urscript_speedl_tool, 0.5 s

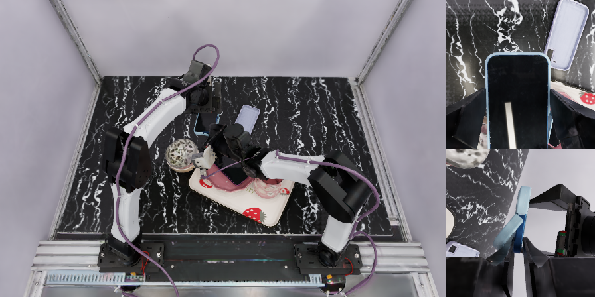R -37 799 542, -67 40 62, -34 -91 23, 10. L -53 807 628, 23 80 56, 97 -20 -11, 75. Camera 959, 0 86 50, 100 0 0

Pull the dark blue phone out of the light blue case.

speedl(in_tool([-0.001, -0.001, 0.001, 0.01, 0.00, 0.00]), a=5) # right
rq_move(255) # right
speedl(in_tool([0.000, 0.000, 0.000, 0.00, 0.00, 0.00]), a=5) # left
rq_move(155) # left
